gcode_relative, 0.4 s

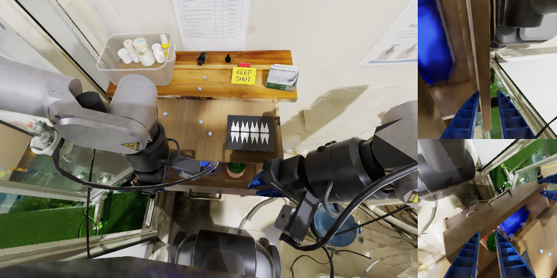R 206 -77 -6, -9 55 -83, 37 79 48, 24. L 206 178 -50, -23 9 -97, -97 -4 23, 28. Camera 135 -10 444, 39 13 -91, 10 -99 -9

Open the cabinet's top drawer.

T1 G91 G1 X3.2 Y-1.0 Z3.3 A-8.5 B2.0 C6.4 S24.0
T2 G91 G1 X-46.1 Y-1.9 Z-0.6 A-0.1 B2.4 C-0.2 S27.5
